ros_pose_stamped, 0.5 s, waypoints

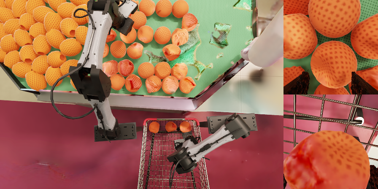R -119 -121 -456, -12 -4 -99, 99 11 -13, 93. L 459 163 152, 25 -12 -96, -62 -78 -6, 50. Camera 15 30 896, 17 11 -98, -7 -99 -12
right_pose: {position: {x: -0.1189, y: -0.1214, z: -0.4562}, orientation: {x: -0.666, y: -0.743, z: 0.056, w: 0.033}}
right_gripper: {position: 0.0932}
left_pose: {position: {x: 0.4586, y: 0.1633, z: 0.1524}, orientation: {x: 0.933, y: -0.332, z: 0.138, w: 0.017}}
left_gripper: {position: 0.0499}

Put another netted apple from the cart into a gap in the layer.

right_pose: {position: {x: -0.1220, y: -0.1143, z: -0.4569}, orientation: {x: -0.670, y: -0.739, z: 0.053, w: 0.039}}
right_gripper: {position: 0.0940}
left_pose: {position: {x: 0.4543, y: 0.1635, z: 0.1130}, orientation: {x: 0.939, y: -0.333, z: 0.088, w: 0.024}}
left_gripper: {position: 0.0461}
